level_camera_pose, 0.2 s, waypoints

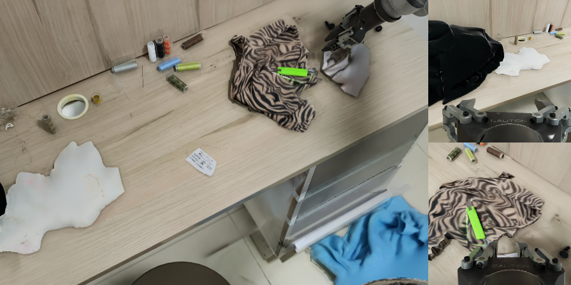R 264 898 788, -50 84 19, 31 -3 95, 32. L -398 773 23, -6 59 81, 100 -2 9, 101. Camera 977, 0 87 50, 100 0 0
R566725447450584519531497595032 L400693256494559581600498509101

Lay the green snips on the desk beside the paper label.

R561725444450586510516497599032
